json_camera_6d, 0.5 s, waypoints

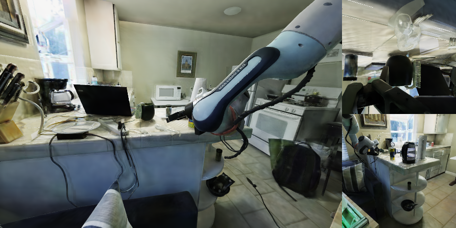R 13 26 652, -62 30 72, -72 14 -68, 87. Camera 293, 4 -96 -28
{"arm": {"position": [0.013, 0.026, 0.652], "rotation": [0.308, 0.942, -0.132, -0.718, 0.139, -0.682], "gripper": 0.087}}

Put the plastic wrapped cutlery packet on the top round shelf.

{"arm": {"position": [0.011, 0.024, 0.658], "rotation": [0.322, 0.940, -0.109, -0.719, 0.168, -0.674], "gripper": 0.087}}
